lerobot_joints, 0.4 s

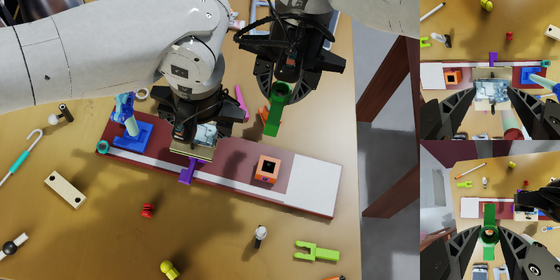R joints 24 -86 -50 -61 47 -46 73, 454 -31 222, -26 5 -97, 18 98 0, 32. L joints -3 -57 16 -93 11 -40 -71, 416 97 138, -2 -1 -100, 19 98 -1, 68. Camera 92 42 834, 40 4 -91, 11 -99 0
{"right_j1.pos": 23.7, "right_j2.pos": -86.4, "right_j3.pos": -49.9, "right_j4.pos": -60.6, "right_j5.pos": 46.7, "right_j6.pos": -46.2, "right_j7.pos": 72.7, "right_grip.pos": 35, "left_j1.pos": -2.6, "left_j2.pos": -57.0, "left_j3.pos": 15.6, "left_j4.pos": -93.2, "left_j5.pos": 10.8, "left_j6.pos": -40.5, "left_j7.pos": -70.6, "left_grip.pos": 76}

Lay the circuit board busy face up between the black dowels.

{"right_j1.pos": 23.7, "right_j2.pos": -86.4, "right_j3.pos": -49.9, "right_j4.pos": -60.6, "right_j5.pos": 46.7, "right_j6.pos": -46.2, "right_j7.pos": 72.7, "right_grip.pos": 0, "left_j1.pos": -2.9, "left_j2.pos": -57.1, "left_j3.pos": 16.0, "left_j4.pos": -93.2, "left_j5.pos": 10.9, "left_j6.pos": -40.3, "left_j7.pos": -70.4, "left_grip.pos": 36}
